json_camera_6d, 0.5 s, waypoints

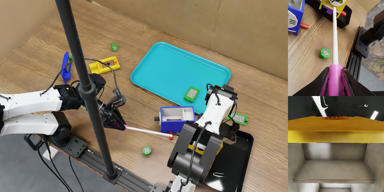R 208 156 1031, -12 59 80, -17 78 -61, 70. L -78 109 1045, 80 59 16, -9 37 -92, 18. Camera 1067, -1 -56 -83
{"right": {"position": [0.208, 0.156, 1.031], "rotation": [0.978, 0.208, -0.006, -0.169, 0.777, -0.606], "gripper": 0.070}, "left": {"position": [-0.078, 0.109, 1.045], "rotation": [0.600, -0.721, -0.346, -0.088, 0.370, -0.925], "gripper": 0.018}}

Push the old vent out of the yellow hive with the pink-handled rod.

{"right": {"position": [0.207, 0.156, 1.031], "rotation": [0.978, 0.208, -0.006, -0.169, 0.778, -0.606], "gripper": 0.029}, "left": {"position": [-0.063, 0.110, 1.045], "rotation": [0.601, -0.721, -0.344, -0.087, 0.368, -0.926], "gripper": 0.000}}
